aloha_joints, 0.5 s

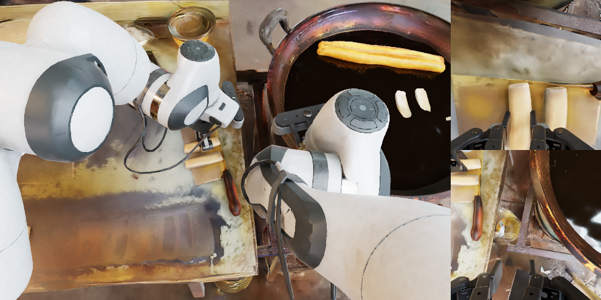R joints -3 -29 19 -170 20 151 -21, 346 -179 194, 16 5 -99, 31 -95 0, 38. L joints -8 34 -12 -121 16 151 38, 516 49 17, -4 2 -100, -94 -33 3, 27. Camera -3 -42 970, 47 3 -88, 6 -100 0
[-0.139, 0.593, -0.210, -2.119, 0.280, 2.641, 0.667, 0.30, -0.053, -0.504, 0.325, -2.975, 0.355, 2.630, -0.375, 0.42]

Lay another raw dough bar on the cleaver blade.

[-0.168, 0.590, -0.182, -2.111, 0.331, 2.636, 0.634, 0.30, -0.053, -0.504, 0.325, -2.976, 0.355, 2.630, -0.375, 0.42]
